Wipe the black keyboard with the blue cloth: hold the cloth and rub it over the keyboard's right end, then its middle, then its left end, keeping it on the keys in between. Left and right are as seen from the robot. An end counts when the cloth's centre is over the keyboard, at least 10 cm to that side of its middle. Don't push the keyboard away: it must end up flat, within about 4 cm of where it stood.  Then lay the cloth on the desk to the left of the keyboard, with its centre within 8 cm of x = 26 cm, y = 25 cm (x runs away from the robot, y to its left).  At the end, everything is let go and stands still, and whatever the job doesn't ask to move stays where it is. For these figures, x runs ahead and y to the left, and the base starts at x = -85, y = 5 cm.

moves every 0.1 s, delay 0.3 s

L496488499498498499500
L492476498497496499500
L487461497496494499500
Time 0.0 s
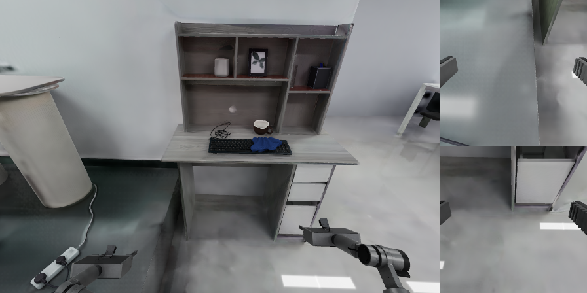C530 R600678386502565576600499498092e602639258 L403695368500567574600500500093e398642240 E500530

L484452495494493498500
L483448495493492498500
L482447495493492498500
L482446496494492498500
L483446496494492498500
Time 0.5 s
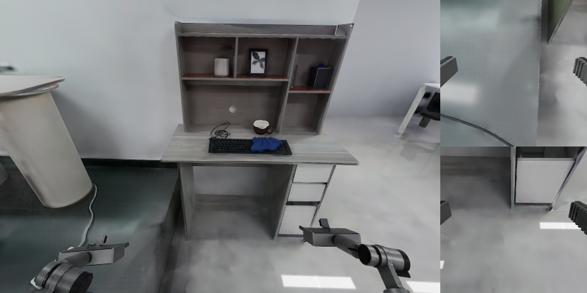C530 R600678386502565576600499498092e602639258 L397675365494575566599497511093e397641249 E500530

L483445496494492498500
L482445496494492498500
L481445496494492498500
L482445496493492498500
L482445496493491498500
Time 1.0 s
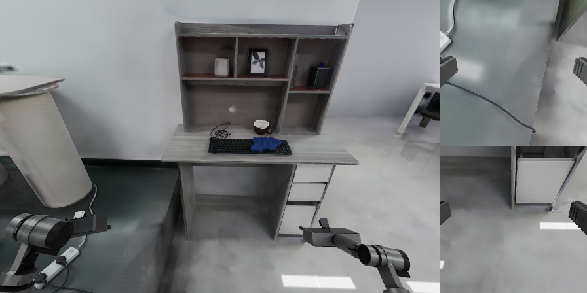C530 R600677386502565576600499498092e602639257 L389651362489582556597496525093e396635270 E500530

L482445496494491498500
L482444495494492498500
L482444495494492497500
L481445495494491498500
L482445495494491498500
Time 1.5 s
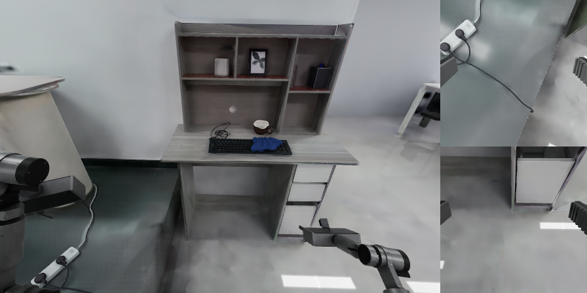C530 R600677386502565576600499498092e602639257 L379623359485590542592497539093e393615297 E500530

L482445495494492498500
L482446495494492498500
L485456496495493499500
L488466497497494499500
L493483498499497499500
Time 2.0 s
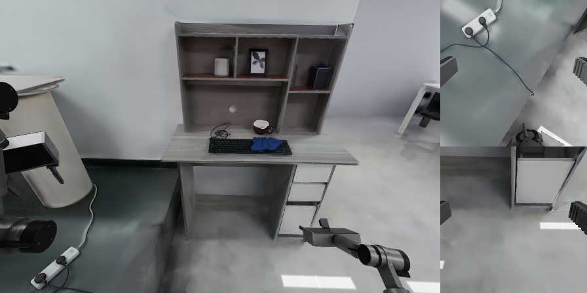C530 R600677386502565576600499498092e602639257 L370595356484595528585499553093e389588313 E500530

L497494499
hold
hold
hold
B505498495
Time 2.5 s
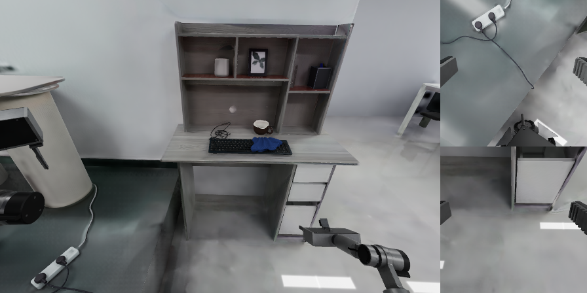C530 R600677386502565576600499498092e603639258 L366584355484596523582500558093e387574318 E500530

B509496491
B513493486
B516492485
B516491484
B516491484
B516491485
B516491485
B516491485
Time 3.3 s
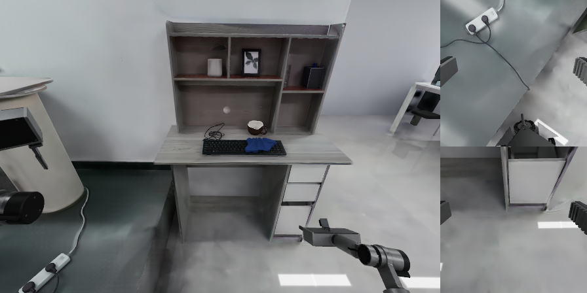C530 R603673389501565576600499499092e606635260 L370580356484596523581500558093e390569318 E500530

B516491485
B516491484
B516491484
B516491484
B516491484
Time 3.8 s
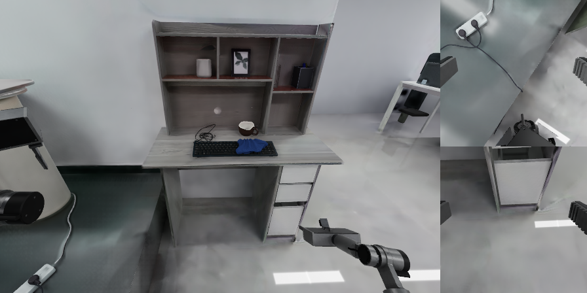C530 R605681387501565576600499499092e608643258 L372587355484596523581500558093e392577317 E500530

B517491485
B517491485
B517491485
B516491485
B516491484
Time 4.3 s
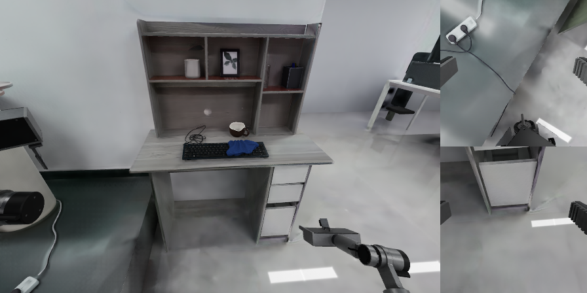C530 R602677385502565576600499497092e603639256 L368583357485596523582500557093e387573318 E500530

B516491484
B516491484
B516491484
B516491485
B516491485
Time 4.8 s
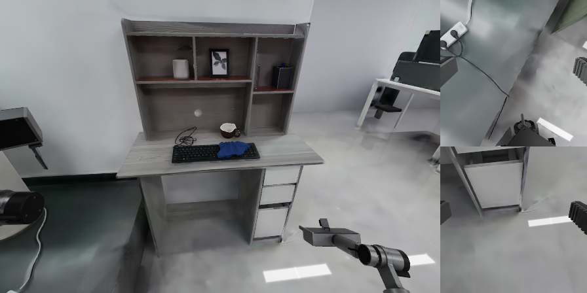C530 R600676385501565576600499499092e603638256 L367582353484596523582500558093e387572315 E500530

B517491485
B517491484
B517491484
B516491484
B516491484
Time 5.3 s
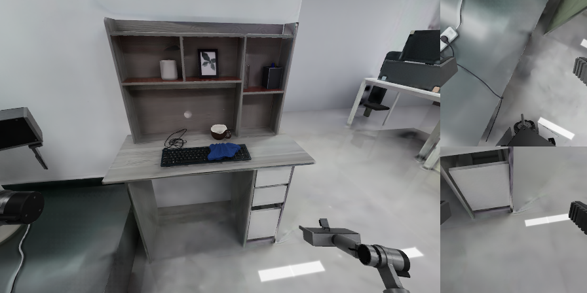C529 R602676386502565576600499499092e605638258 L369582355484596523582500558093e389572316 E500530

B516491485
B516491485
B517491485
B517491485
B517491484
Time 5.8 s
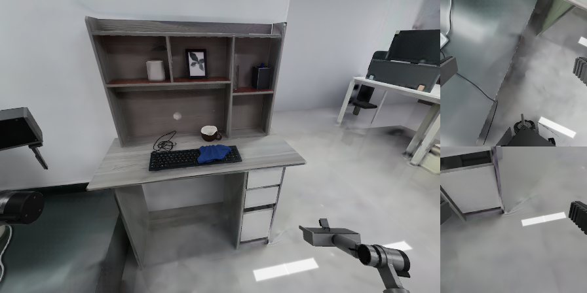C530 R600676384503565576600499497092e601638255 L366583356485596523582500557093e386572317 E500530

B516491484
B516491484
B516491484
B516491485
B517491485
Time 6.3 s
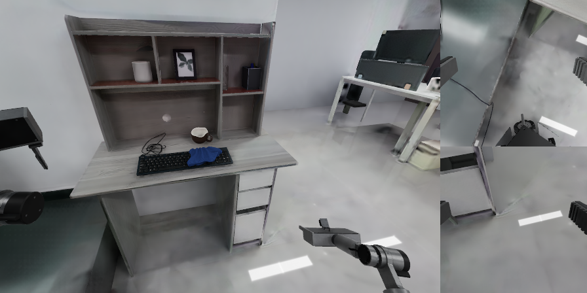C530 R602675383502565576600499498092e604637254 L369582354485596523582500557093e388572315 E500530

B517491485
B517491484
B517491484
B516491484
B516491484
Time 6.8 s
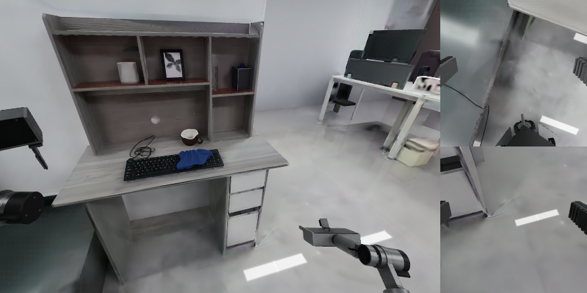C529 R603673387502565576600499498092e604635258 L369580357485596523582500557093e389570318 E500530

B516491485
B516491485
B517491485
B517491484
B517491484
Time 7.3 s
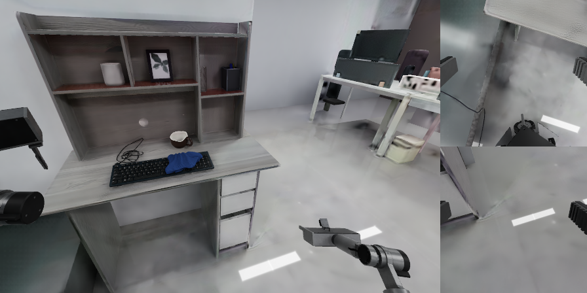C530 R605678381501565576600499499092e607640252 L371584349484596523582500558093e391574310 E500530

B516491484
B516491485
B516491485
B517491485
B517491484
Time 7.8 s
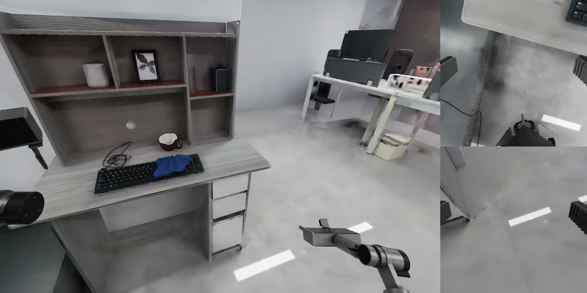C530 R606675385502565576600499497092e607637256 L372581356485596523582500557093e392571317 E500530

B517491484
B516491484
B516491484
B516492485
B517492485
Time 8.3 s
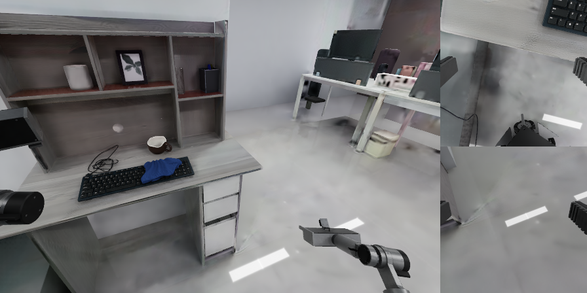C530 R601677384502565576600499498092e602639255 L367583355485596523582500557093e387573316 E500530

B517492485
B517491485
B517491484
B516491484
B516491484
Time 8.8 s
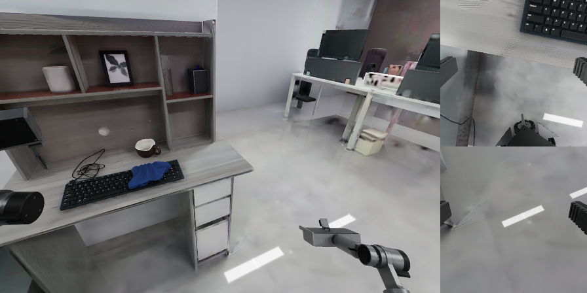C530 R604675385501565576600499499092e607637256 L370581352484596523581500558093e390571314 E500530

B516491484
B517491485
B517491485
B517491485
B517491484
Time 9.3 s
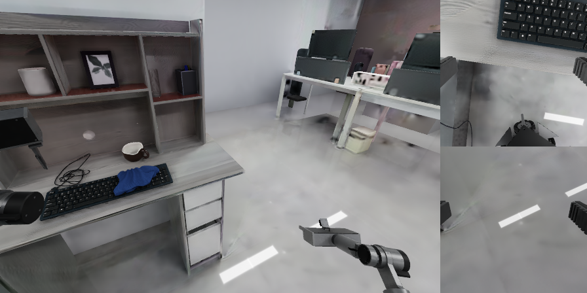C530 R605674390501565576600499500092e609636262 L372581356484596523581500559093e393570318 E500530

B516491484
B516492484
B516492484
B517492485
B517491485
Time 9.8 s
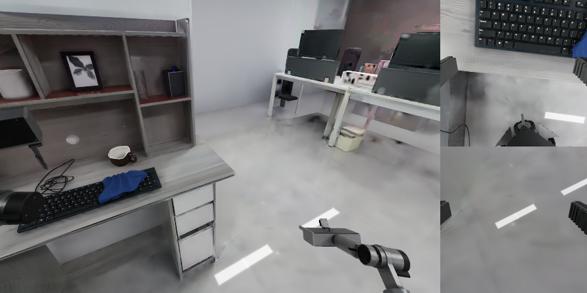C530 R601677384502565576600499498092e603639256 L368583354485596523582500557093e387573315 E500530

B517491485
B517491485
B517491484
B517491484
B517491484
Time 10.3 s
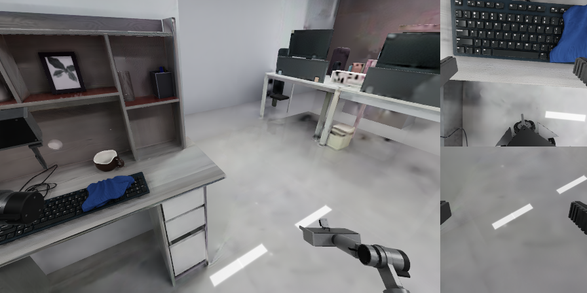C530 R602676385502565576600499498092e604638256 L368582355485596523582500557093e388572316 E500530

B512494489
B508496494
hold
hold
hold
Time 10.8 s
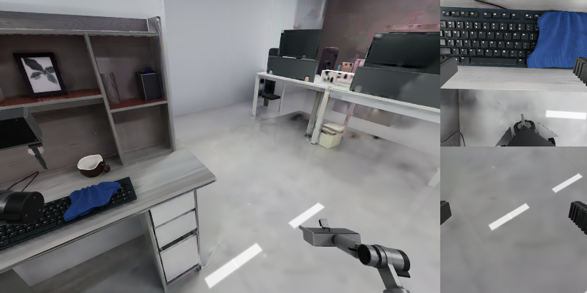C530 R602678382502565576600499497092e603640253 L369584353485596523582500557093e387574314 E500530

hold
hold
E786545
E786545
E744519
E674501
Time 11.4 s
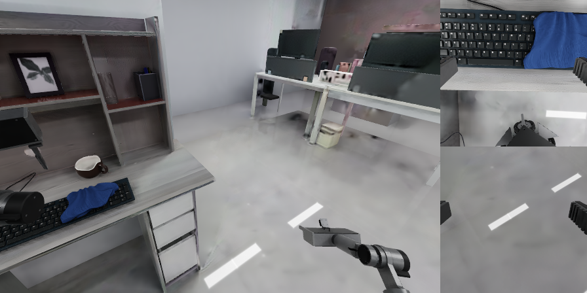C530 R602676377502565576600499498092e604638249 L369583347485596523582500557093e388573309 E511532

E603500
E532500
hold
hold
hold
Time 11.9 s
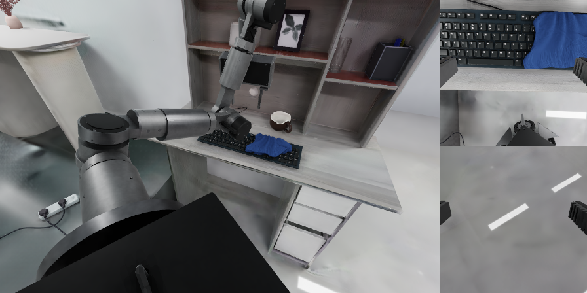C539 R682673236564565540554499416092e576635163 L527580414510596526593500464093e506570376 E557539

L505503501e501501499
L516512506499499501500e503504497
L529524512498498501500e505507494
L540537514497497500500e506511491
L545548513496497500500e507513489
L545556511496497501500e507513489
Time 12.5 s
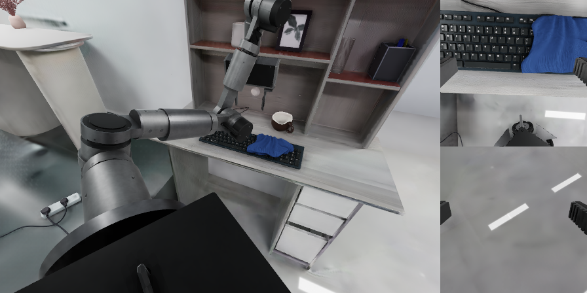C539 R682673235565565540553499415092e575635163 L535585417510597524594500465093e508571375 E557539

L542559507496497501500e507512489
L535557502496497501500e506511490
L525547499497498501500e504509492
L514529499e503506495
L506512499e501502498
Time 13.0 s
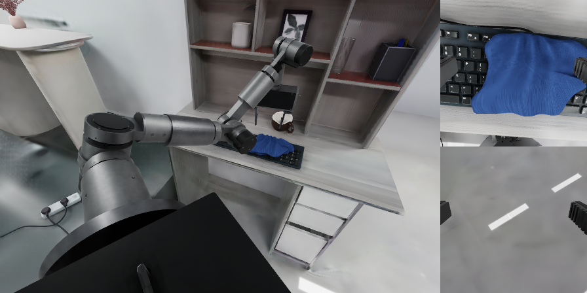C539 R682673235565565540553499415092e575635163 L557613422508598518596498471093e511577370 E557539

L501502499
hold
hold
hold
L501502500499499500460
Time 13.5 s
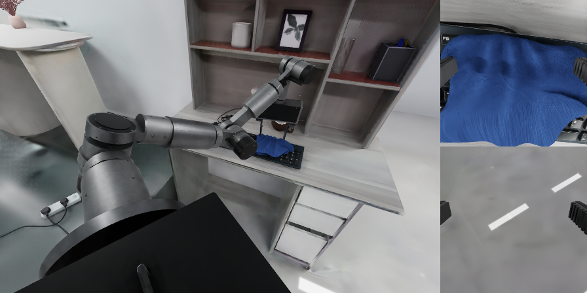C539 R682673235565565540553499415092e575635163 L560620421507598517596498472093e512579368 E557539

L501504500499498500460
L500504500500498500460
L500503500500499500465
L500503500500499500478
L501504500500499499491
L500504500
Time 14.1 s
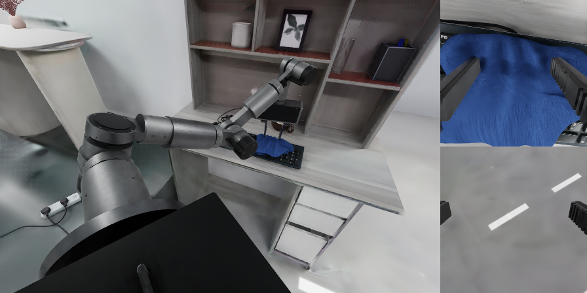C539 R682673235565565540553499415092e575635163 L560622421506598516596498474043e512580368 E557539

L500503500500499500500
L500504500
L500504500
L500504500
L500503500
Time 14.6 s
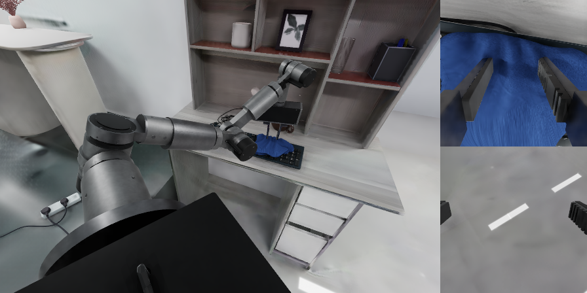C539 R682673235565565540553499415092e575635163 L561623421507598516597497475035e511581368 E557539

L500503500e496502504
L500504500e495502505
L500504500
L500503500
L500503500
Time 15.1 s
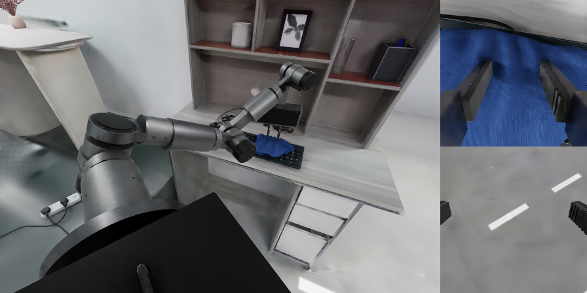C539 R682673235565565540553499415092e575635163 L561625421507598516597498475035e511582368 E557539

L500504500
L500500500
L500500500
hold
hold
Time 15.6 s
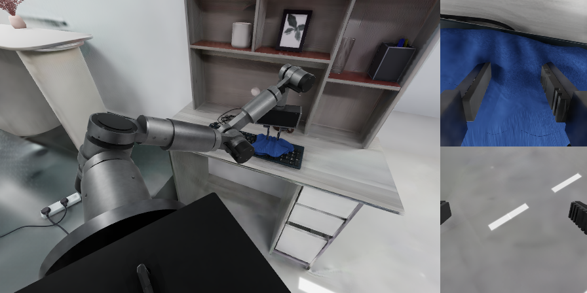C539 R682673235565565540553499415092e575635163 L561626421507598516597497475035e510583368 E557539

L500500500500500500471
L500499500500500500471
L500499500500500500480
L500500500500500500493
hold
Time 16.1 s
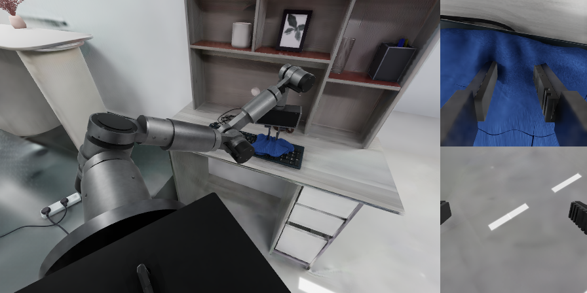C539 R682673235565565540553499415092e575635163 L561626421507598517597497475020e510583368 E557539

hold
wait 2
L505500497
L510500494
L510500495
L511500494
